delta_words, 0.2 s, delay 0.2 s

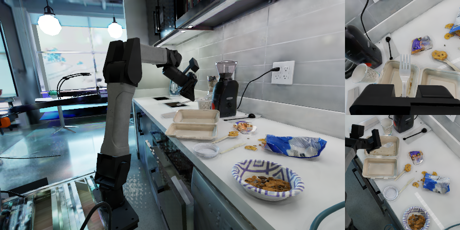R 90 123 824, 76 61 25, -1 39 -92, 7. Camera 283, -1 23 97, 100 4 0

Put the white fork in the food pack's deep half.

R right 13 down 37 away 47 tipnear 2 cw 4 tipleft 1 close 7
